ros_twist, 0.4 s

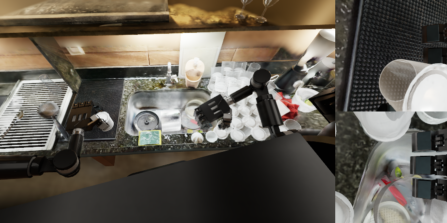R 338 -363 33, -6 -42 -91, -54 -75 38, 33, tips -112 -66 130, -102 -104 130, -78 -122 129, -56 -142 123. L 497 236 67, -5 -16 -99, 82 55 -13, 56, tips -107 55 138, -132 141 131, -94 144 134, -66 158 127. Base. Head -14 57. Camera 40 -17 767, 53 -13 -84, -24 -97 0

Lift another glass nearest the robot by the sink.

right_twist: {linear: {x: 0.004, y: -0.009, z: -0.002}, angular: {x: 0.00, y: 0.01, z: -0.03}}
right_gripper: {position: 0.000}
right_thumb: {thumb_x: -0.004, thumb_y: -0.022, thumb_z: -0.021}
right_index: {index_x: 0.042, index_y: 0.060, index_z: -0.059}
right_middle: {middle_x: 0.060, middle_y: 0.087, middle_z: -0.061}
right_ring: {ring_x: 0.055, ring_y: 0.086, ring_z: -0.061}
left_twist: {linear: {x: 0.000, y: 0.000, z: 0.000}, angular: {x: 0.00, y: 0.00, z: 0.00}}
left_gripper: {position: 0.055}
left_thumb: {thumb_x: 0.000, thumb_y: 0.000, thumb_z: 0.000}
left_index: {index_x: 0.000, index_y: 0.000, index_z: 0.000}
left_middle: {middle_x: 0.000, middle_y: 0.000, middle_z: 0.000}
left_ring: {ring_x: 0.000, ring_y: 0.000, ring_z: 0.000}
cmd_vel: {linear: {x: 0.000, y: 0.000}, angular: {z: 0.000}}
head: {pan: 0.00, tilt: 0.00}
